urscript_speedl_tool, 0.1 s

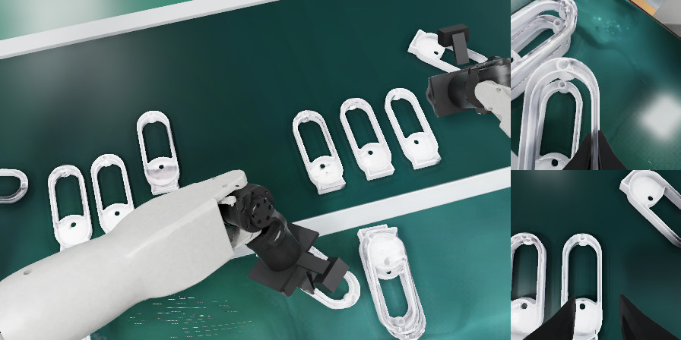R 323 887 574, -13 85 51, 97 0 26, 36. L 80 900 232, 46 83 -31, -56 1 -83, 5. Camera 1008, 0 90 43, 100 0 0

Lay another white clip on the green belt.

speedl(in_tool([0.008, 0.001, -0.004, 0.00, 0.00, 0.00]), a=5) # right
rq_move(153) # right
speedl(in_tool([0.000, 0.000, 0.000, 0.00, 0.00, 0.00]), a=5) # left
rq_move(255) # left
